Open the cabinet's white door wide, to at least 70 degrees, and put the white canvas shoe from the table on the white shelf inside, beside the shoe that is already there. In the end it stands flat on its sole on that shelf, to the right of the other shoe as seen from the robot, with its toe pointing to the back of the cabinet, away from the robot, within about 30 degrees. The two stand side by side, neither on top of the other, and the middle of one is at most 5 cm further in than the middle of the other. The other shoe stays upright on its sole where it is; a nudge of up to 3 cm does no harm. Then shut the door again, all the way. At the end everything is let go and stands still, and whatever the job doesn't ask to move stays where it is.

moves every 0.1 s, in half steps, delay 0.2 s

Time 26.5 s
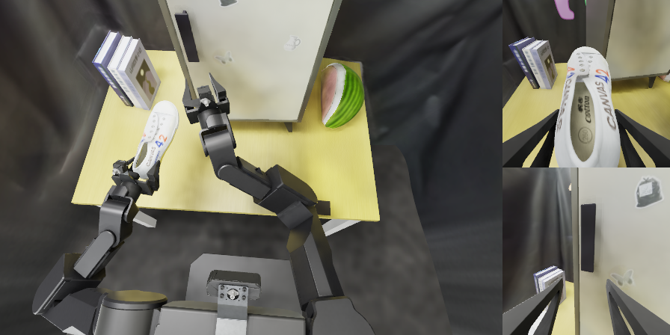C568 R467624362469483594595501531056e538679302 L422675329519527594598500480068e363691235

L506490496
L504492496
L504496498
hold
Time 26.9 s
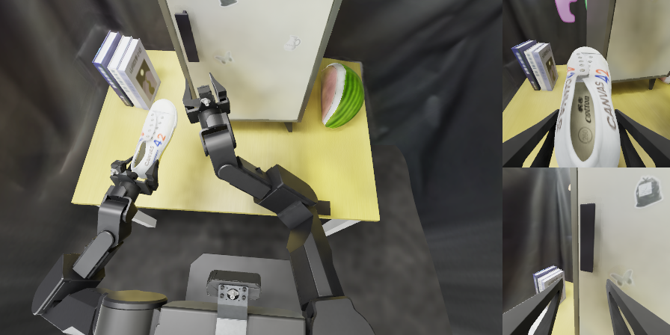C568 R468625362470483594595501531056e538679302 L422674329519525595598500480068e363691235

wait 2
R494498523
R490496547
R487498561498498500500
R487496561e493462513
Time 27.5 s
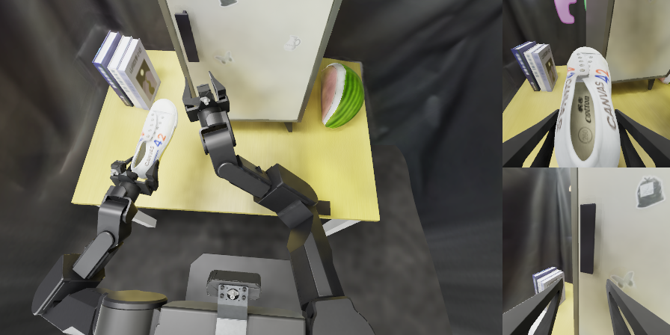C568 R467625366469482593595499531056e538677302 L422673329519525595598500480068e363691235

R487496535e497464512
R488492527
R482498528
R488504527
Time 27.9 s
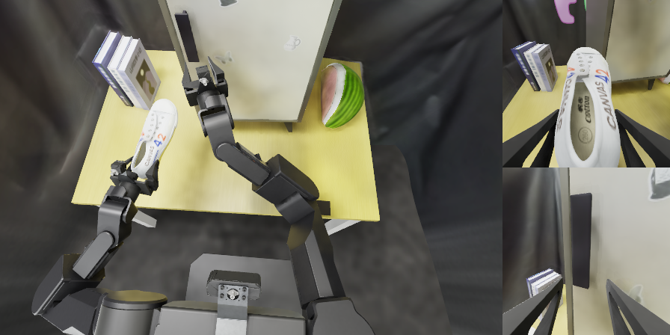C568 R466623375469482593595500531056e538672304 L422673329519525595598500480068e363691235

R484498519e495472506
R483490515e497468508
R487486513
R489498513
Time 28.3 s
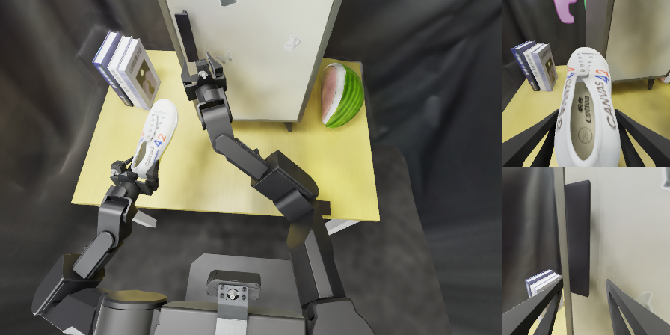C568 R464623380469482593595501532056e537669305 L423674329520525595598500480068e363691235

R489504513
R487500513e496476504
R482494503e498474506
R486490501
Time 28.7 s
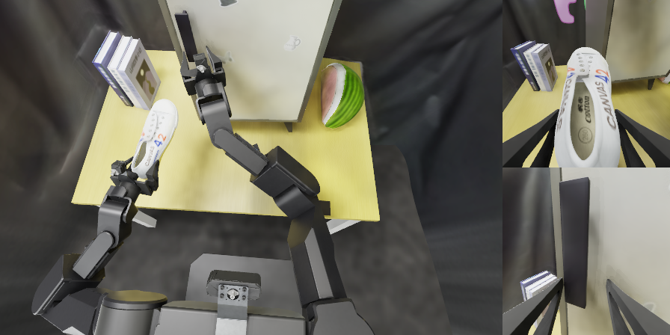C568 R464624384469483594595502532056e537665306 L423674329520525595598500480068e363691235

R489496507
R491504509
R492500505
R488496495e500488502
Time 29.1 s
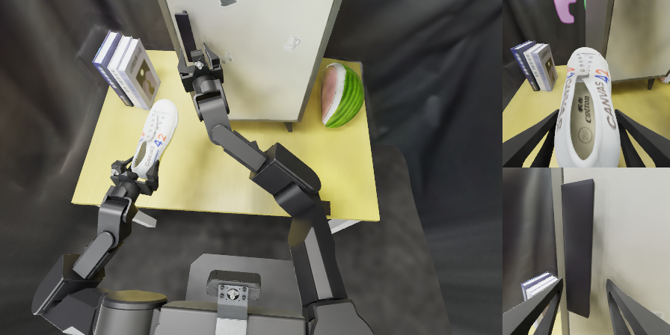C568 R463623385470483594595500531056e537662307 L423674329520525595598500480068e363691235

R487494493e500488502
R489492493
R494496495
R496500496
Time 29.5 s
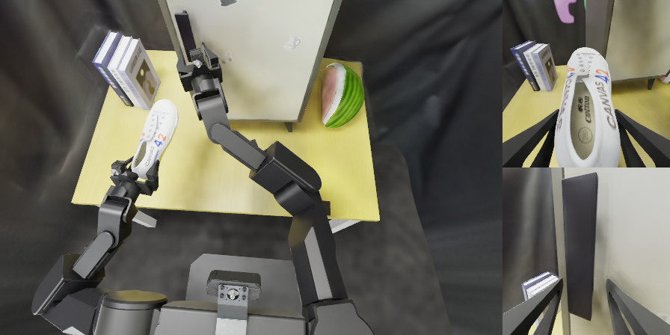C568 R462623385469483593595500532056e537661307 L423674329520525595598500480068e363691235

R496500498
R498500498
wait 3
R498500500500500500460
R500500500500500500460
R498500500500500500460
R502500502500500500474
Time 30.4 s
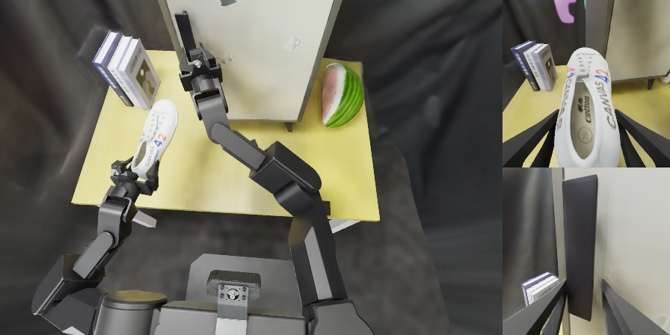C568 R461622385468483593595500533027e537660307 L422674329520525595598500480068e363691235

R502500502500500500474
R502500500500500500474
R501498488500498500490
R502498478500496500490
R505494457502490500490
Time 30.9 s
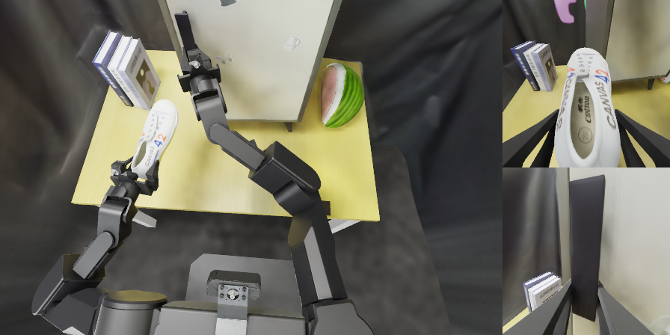C568 R461622385468483593595500533027e537661307 L422674329520525595598500480068e363691235

R507494443504488502490
R512494429504486502490
R516494422504484500490e556510496
R520492420504482500490e562510493
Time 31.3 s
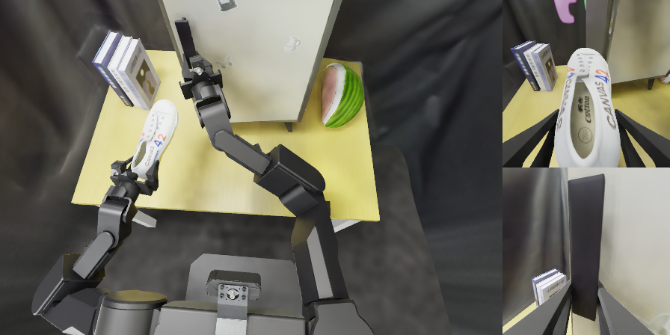C568 R461623378463484591593500538028e541663307 L422674329519525595598500480068e363691235

R524492422504482500490
R528494424504484502490
R530494423504484502490
R532496425504482502490
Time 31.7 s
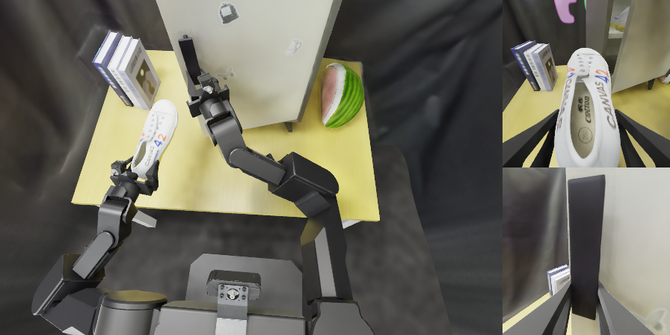C568 R465623362452484586587500549028e552666305 L422674329519525595598500480068e363691235

R536494427502482502490
R540494429502484502490
R543494430502484502490
R547496434502484502490
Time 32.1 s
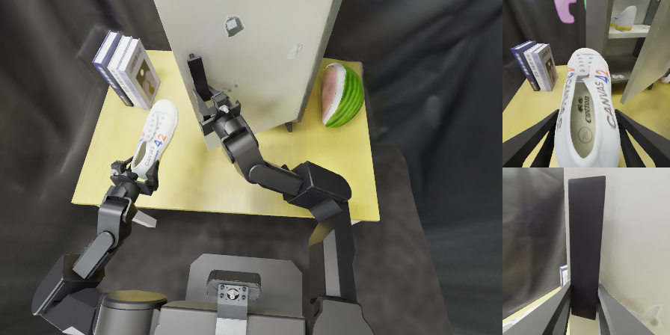C568 R471623350442483580581500558028e562670302 L422674329519525595598500480068e363691235

R551494434502484502490
R555494435504484502490
R557494439504486502490
R560496443502486500490e559530459
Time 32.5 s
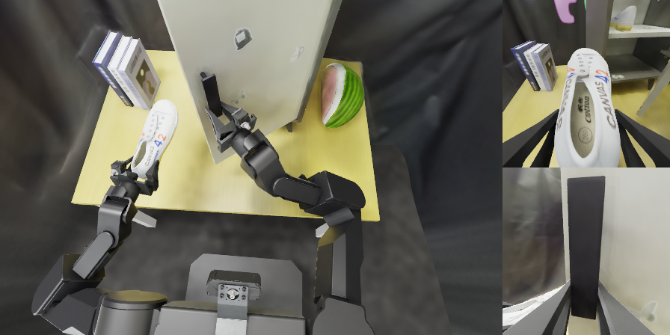C568 R479623338433483573574500568028e572674297 L422674329519525595598500480068e363691235

R562496445502486502490e559530455
R566496449502488504490
R568498450502488500490
R569496454504488500490
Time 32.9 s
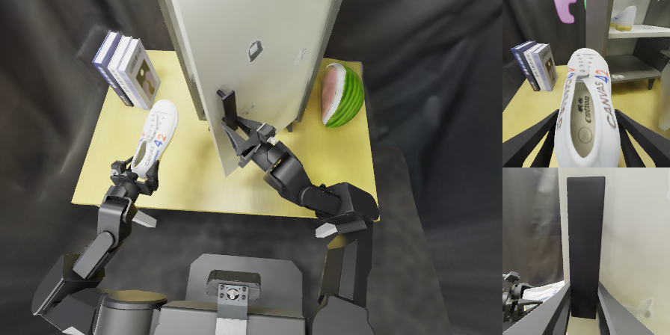C568 R489623328425483564565500576028e584678290 L422674329519525595598500480068e363691235

R571496458504488502490
R573498462502490502490
R575498464502490500490
R576498470502490500490e557516429
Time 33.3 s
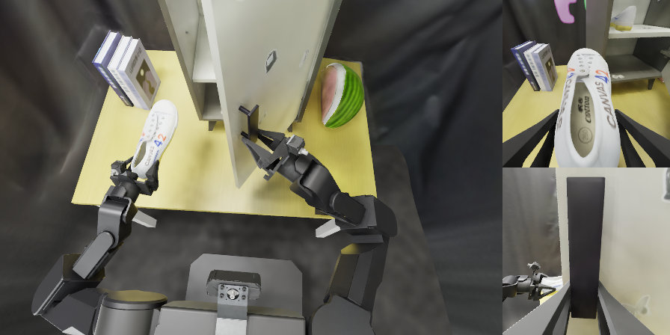C568 R500622320418483555556500583028e596681279 L422674329519525595598500480068e363691235

R576498474502492500490e551516430
R575496480502490502490
R577498482502490500490
R579498486502492498490
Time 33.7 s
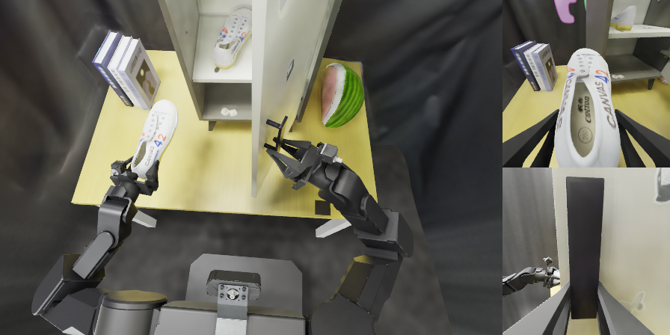C568 R512622314414482547548501588028e606683268 L422674329519525595598500480068e363691235

R577500488502492498490
R550498496
R544498499500498500490
R542498495500494500490
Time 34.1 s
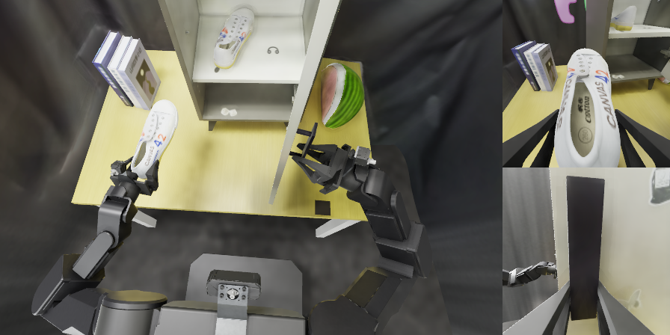C568 R525622310410482539539500592028e614682256 L422674329519525595598500480068e363691235

R538498497
R532500501500500500490
R534498499502496500490
R532500499
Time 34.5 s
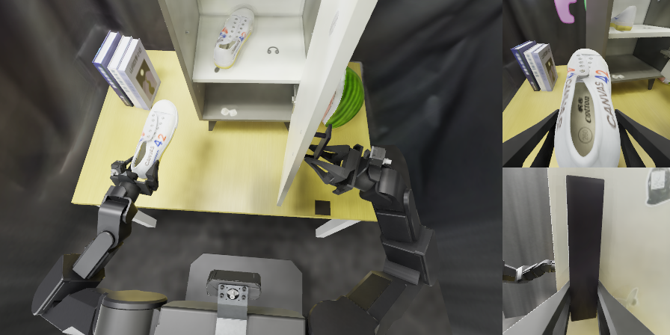C568 R531622310408482535535500594028e616682252 L422674329519525595598500480068e363691235

R528498502500500498490
R526498500
R524498500500500498490
R520498500e501502492
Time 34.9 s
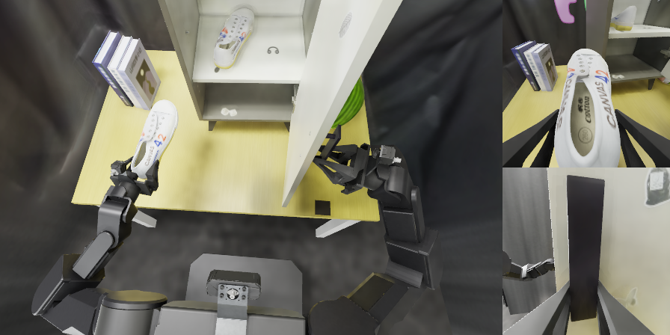C568 R535622309407482532532500595028e617681250 L422674329519525595598500480068e363691235

R520498498502500500490e501504492
R520498498
R516498499502498502490
R512498499
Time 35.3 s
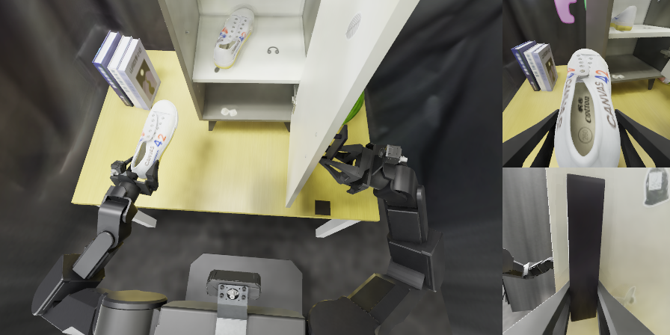C568 R537622309407482531532500595028e618681249 L422674329519525595598500480068e363691235

R508498499
R506500500
R506500500
R506498500
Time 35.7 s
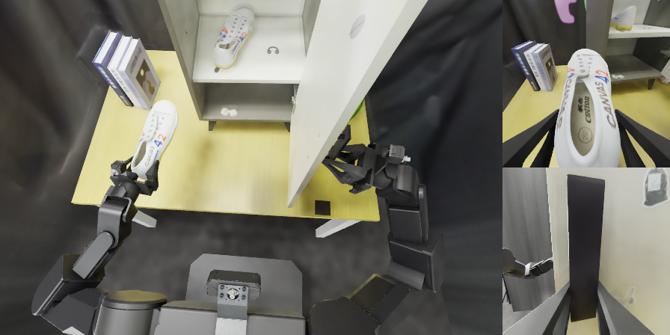C568 R538622309406482530531500595028e618681249 L422674329519525595598500480068e363691235

R504500500
R504498500
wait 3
L524490502
L549484506502504500490
L575468508508508497490
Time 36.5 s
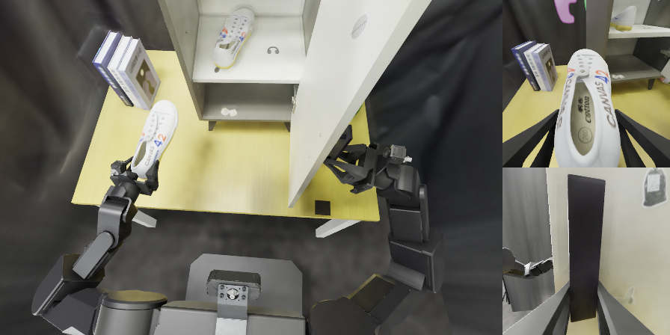C568 R539622309406482530531499595028e618681248 L422674329518527595598500482068e364692238

L575472506506506498490
L579472508506508496490
L577472508506508498490e564542577
L577472508506508498490e572540577
